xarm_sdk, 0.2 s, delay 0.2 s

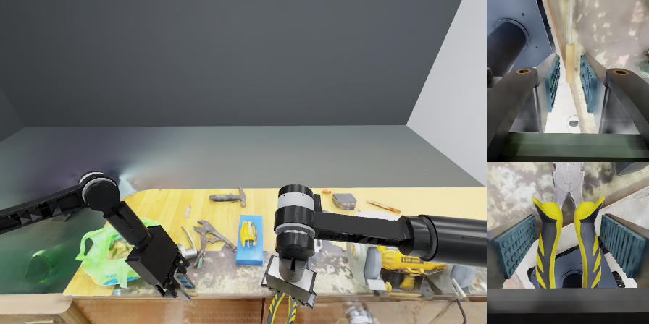R 397 -115 15, 24 -11 -96, -42 -91 0, 60. L 409 151 19, -6 -34 -94, 98 -19 1, 20. Base. Camera 104 -1 653, 82 0 -58, 0 -100 0
right.set_servo_cartesian([397.2, -114.6, 15.1, -179.7, -15.2, -24.9])
right.set_gripper_position(600)
left.set_servo_cartesian([408.5, 151.1, 18.7, 179.5, 20.1, 78.8])
left.set_gripper_position(200)
base.move(0.0, 0.0, 0.0)

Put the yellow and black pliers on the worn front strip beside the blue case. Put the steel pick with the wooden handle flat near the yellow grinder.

right.set_servo_cartesian([397.3, -114.7, 15.3, -179.7, -15.3, -24.9])
right.set_gripper_position(84)
left.set_servo_cartesian([408.5, 151.1, 18.7, 179.5, 20.1, 78.9])
left.set_gripper_position(0)
